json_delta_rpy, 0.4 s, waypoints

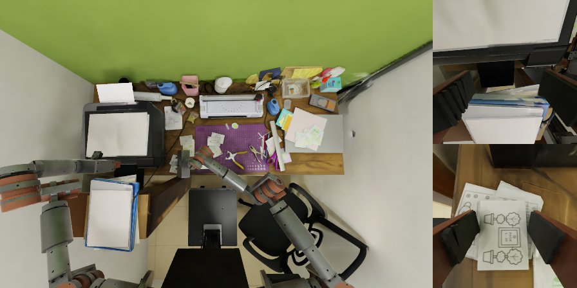R 428 192 27, -1 50 -87, 100 1 -1, 56. L 433 430 272, 0 -1 -100, -3 -100 1, 72. Camera 462 -37 897, 9 0 -100, 0 -100 0

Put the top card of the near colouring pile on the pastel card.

{"right": {"position": {"x": 0.1, "y": -19.1, "z": 26.8}, "rotation": {"roll": 0.3, "pitch": -0.3, "yaw": 0.0}, "grip": 0.73}, "left": {"rotation": {"roll": 0.0, "pitch": 0.0, "yaw": 0.1}}}
